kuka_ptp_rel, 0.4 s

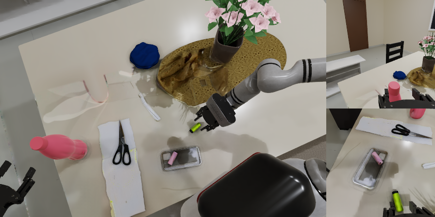R joints 25 70 -141 -102 -94 -44 128, 234 -142 52, 3 49 -87, 100 -6 0, 39. L joints -4 -73 52 66 67 95 -110, 371 353 336, 62 -69 -37, -75 -66 0, 58. Camera 192 62 873, 20 -14 -97, -57 -82 0

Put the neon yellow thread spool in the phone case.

R: PTP_REL {A1 0.13, A2 2.23, A3 -1.11, A4 1.35, A5 -2.03, A6 0.73, A7 0.78}
R: GRIP(44.2)
L: GRIP(58.2)
